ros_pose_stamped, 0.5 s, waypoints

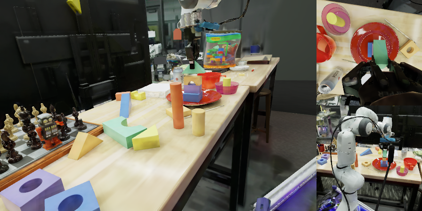R 561 25 165, -3 -1 -100, -51 86 0, 35. Camera -72 596 275, 82 -48 -32, -52 -85 -8
pose: {position: {x: 0.5608, y: 0.0255, z: 0.1647}, orientation: {x: 0.266, y: -0.964, z: 0.002, w: 0.014}}
gripper: {position: 0.0350}

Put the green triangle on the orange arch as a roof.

pose: {position: {x: 0.5626, y: 0.0281, z: 0.1569}, orientation: {x: 0.260, y: -0.966, z: -0.001, w: -0.001}}
gripper: {position: 0.0001}
